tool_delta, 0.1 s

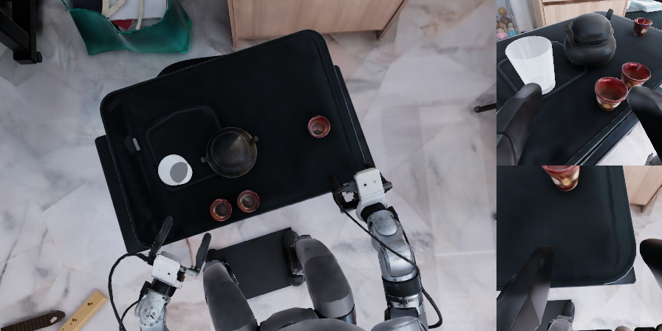R 224 988 92, -20 68 71, 95 -4 30, 69. L -124 955 -23, 36 27 89, 93 -6 -36, 69. Camera 1748, 0 99 12, 100 0 0

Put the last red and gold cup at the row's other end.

R516499506502503497500 L500500500500500500501
